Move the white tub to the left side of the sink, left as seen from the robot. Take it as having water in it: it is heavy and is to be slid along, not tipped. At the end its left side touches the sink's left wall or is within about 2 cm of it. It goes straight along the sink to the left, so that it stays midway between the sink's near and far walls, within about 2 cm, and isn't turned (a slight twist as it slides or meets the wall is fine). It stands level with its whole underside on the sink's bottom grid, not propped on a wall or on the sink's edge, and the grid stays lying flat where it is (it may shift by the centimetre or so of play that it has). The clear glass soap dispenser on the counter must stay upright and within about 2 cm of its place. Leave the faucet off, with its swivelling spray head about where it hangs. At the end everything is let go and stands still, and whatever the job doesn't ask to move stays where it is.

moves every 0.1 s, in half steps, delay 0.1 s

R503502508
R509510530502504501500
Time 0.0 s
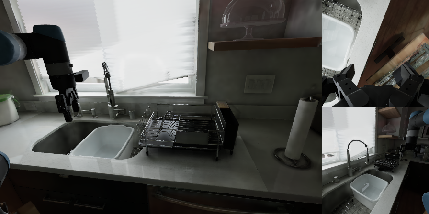C523 R410567387500600500519500402085

R516522564502508501500
R522540605503514503500
R522562651503518503500
R512588695504522506500
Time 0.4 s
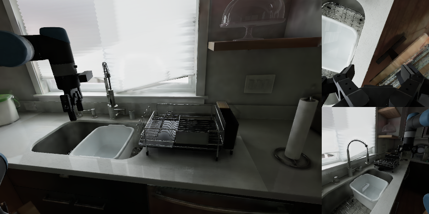C523 R412570394500600500516500401085

R493616732503526508500
R486600688501522507500
R461622706501524507500
R433646717501524509500
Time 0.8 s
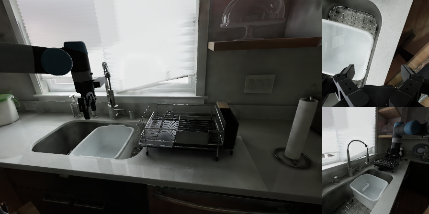C523 R413581418498600502507502400085

R438620674501520507500
R410646690501522509500
R383666691499524508500
R400638651499518506500
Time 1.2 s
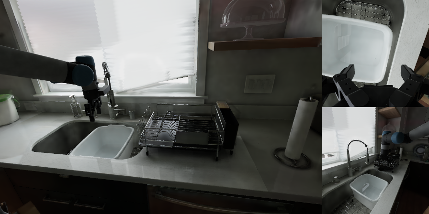C523 R405596441495600503497503400085

R376654651497520507500
R361662640497520507500
R387628606498516506500
R380630596498514506500
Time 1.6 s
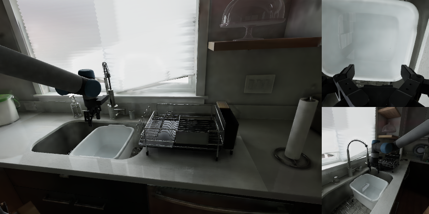C523 R392614460492600503489502401085

R389618576498512506500
R407598560498510506500
R432572541498508504500
R457546523
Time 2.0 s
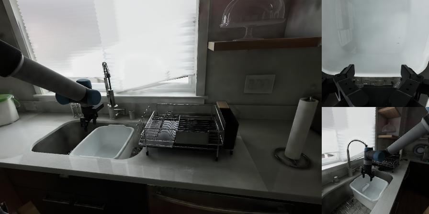C523 R379628470491600502483501401085

R476526511
R487514505
R493508501
R496504500
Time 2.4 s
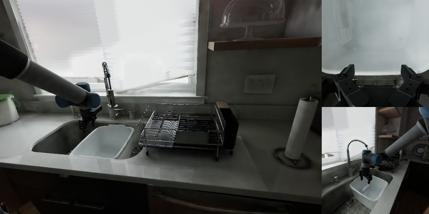C523 R375632472490599502482501402085

hold
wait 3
R500510500
R499522502
R498534504
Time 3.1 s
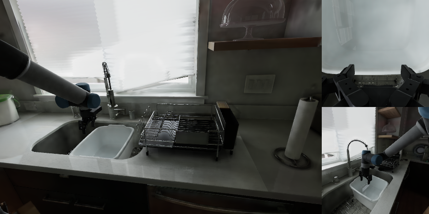C523 R374632472490599502481500402085

R498544506
R496548505
R496550505
R497540503
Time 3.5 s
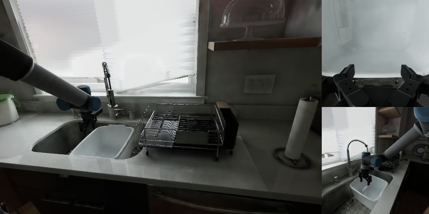C523 R374637473490599502482501402085

R495540502
R495542502
R494546504
R494550504
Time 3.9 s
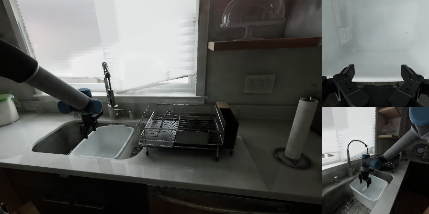C523 R374641474490599502482501402085

R494552504
R494552504
R495540502
R495540502
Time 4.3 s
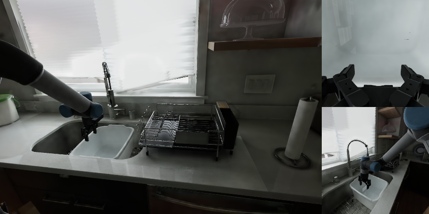C523 R373647475490599502482501402085

R495542502
R494546504
R496548505
R496550505
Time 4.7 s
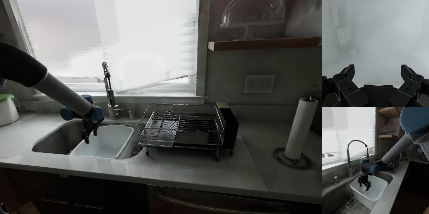C523 R373652475490599502482500402085

R495550507
R496538505
R491538505
R487536505
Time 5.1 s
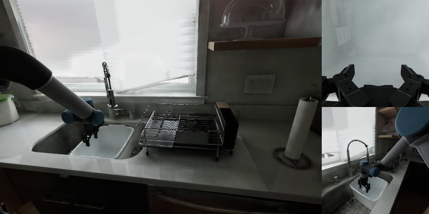C523 R372657476490599502482500402085

R476530505
R469524506
R462514508
R457508510
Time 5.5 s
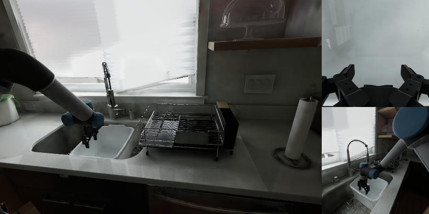C523 R370661476490599502482500402085

R454504511
R452500510
R452500510
R449498508
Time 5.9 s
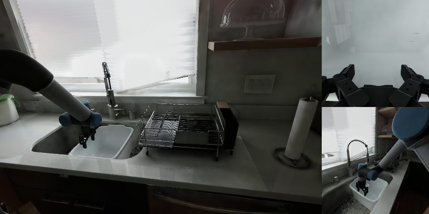C523 R365661478490599502481500402085

R448500510
R457500508
R457500508
R457500508
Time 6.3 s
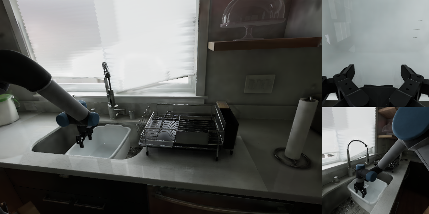C523 R360661479490599502481500402085

R454500506
R451500507
R445500507
R444500509
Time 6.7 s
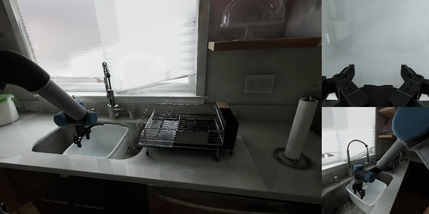C523 R355661480490599503481501402085

R444500509
R456500505
R456500505
R455500504
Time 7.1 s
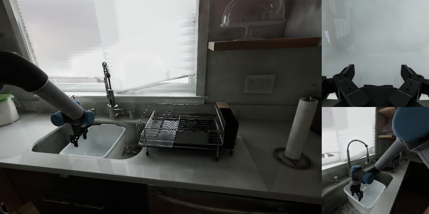C523 R350661481490599503481501402085

R452500505
R449500506
R447500507
R447500507
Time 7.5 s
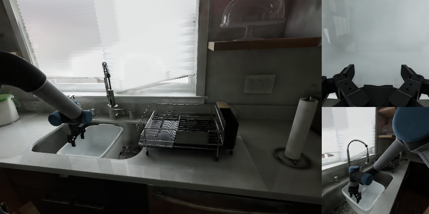C523 R345660482490599503481501402085

R444500509
R456500505
R456500505
R456500505
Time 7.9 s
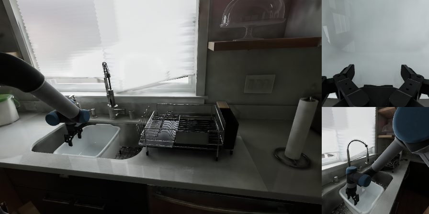C523 R339660483490599503481501402085

R454500506
R449500506
R447500507
R445500507
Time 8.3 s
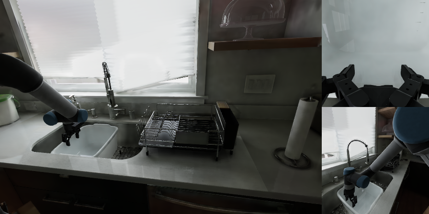C523 R334660484490599503481501402085

R445500507
R456500505
R500500500
R500500500
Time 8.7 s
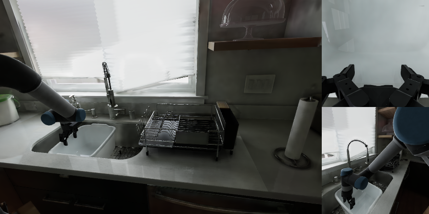C523 R330660485490599503481501402085

R505500498
R505500498
hold
hold
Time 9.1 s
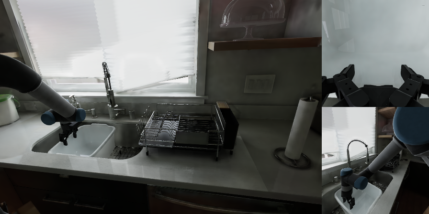C523 R330660485490599502482500402085

hold
R498500499
R496498500
R484498502
R472498505
R460498507
R453498508
R448498510
R446500509
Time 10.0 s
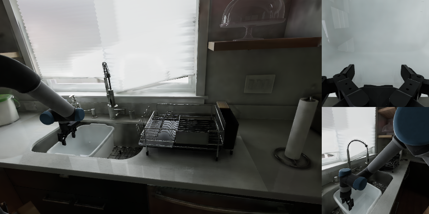C523 R327659485490599502481500402085

R446500509
R446500509
R456500507
R458500506
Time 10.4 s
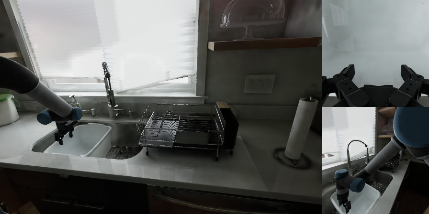C523 R322659486490599502481500402085

R460502507
R460502507
R460502507
R463502506
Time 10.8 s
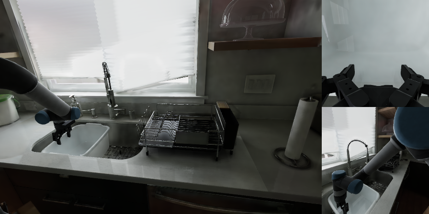C523 R318659487490599502481500402085

R465502505
R468502504
R470502504
R472500503
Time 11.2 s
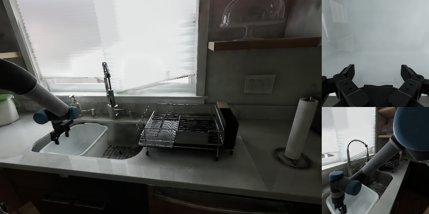C523 R314659488490599502481500402085

R472502503
R475502502
R477502503
R480502502
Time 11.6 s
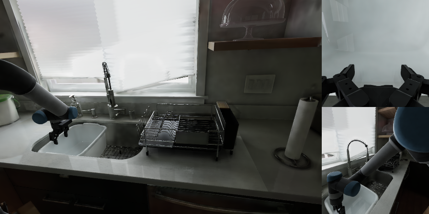C523 R312659488490599502481500402085

R480502502
R482502501
R482502501
R482502501
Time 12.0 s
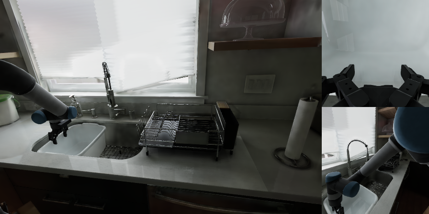C523 R310659489490599502481500402085

R482502501
R484504502
R484504502
R482504501
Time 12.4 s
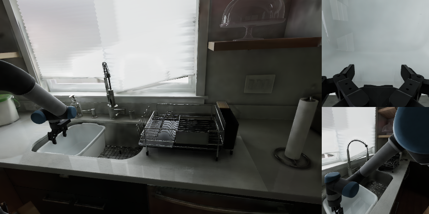C523 R309659489490599502481500402085

R484502502
R485502500
R485502500
R485502500
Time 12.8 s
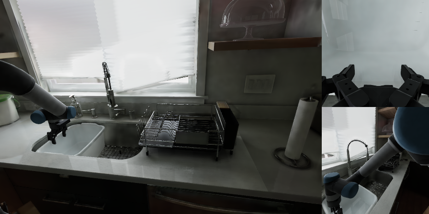C523 R308659489490599502481500402085

R487502501
R487502499
R489504500
R491504501
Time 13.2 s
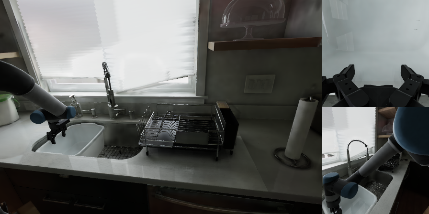C523 R308659489490599502481500402085

R491504501
R492504499
R492502499
R492502499
R492502499
R492502499
R492502499
R492502499
R492502499
R501476503
R521406507
R548318505
R572236499
R564270497
R569258482
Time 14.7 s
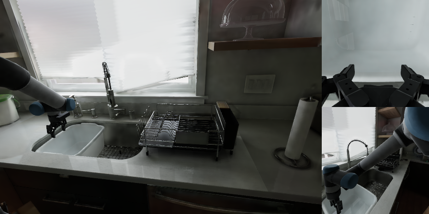C523 R312642489490599501482500402085

R558298477
R541352481
R525402487
R514442493
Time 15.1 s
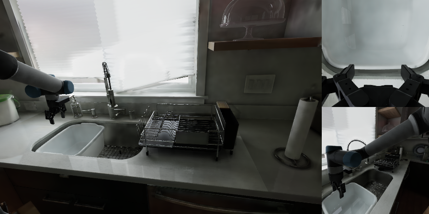C523 R319618487490599501482500402085

R507468499
R502484501
R501494503
R498504504
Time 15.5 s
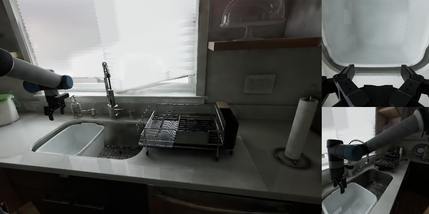C523 R321612486490599502482500402085

R498508504
R497510503
R497510501
R497510501
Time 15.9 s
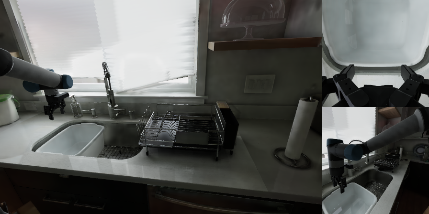C523 R321612487490599503482501402085

R498508499
R498506499
R499504497
hold
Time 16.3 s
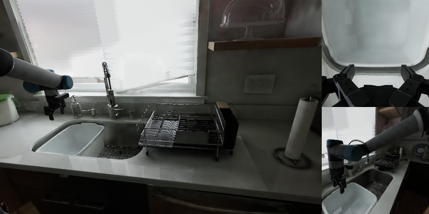C523 R320612487490599503482501402085

hold
hold
hold
hold
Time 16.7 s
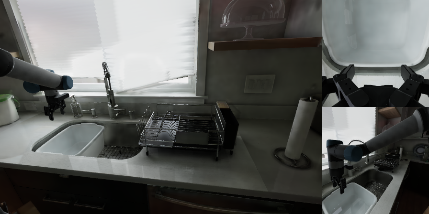C523 R320613487490599502482500402085

hold
hold
hold
hold
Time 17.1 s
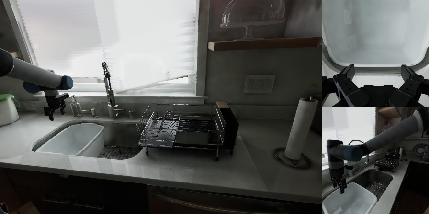C523 R320613487490599502482500402085

hold
hold
hold
hold
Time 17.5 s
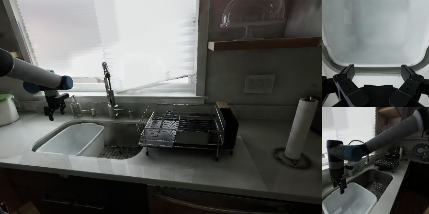C523 R320613486490599502482500402085

done
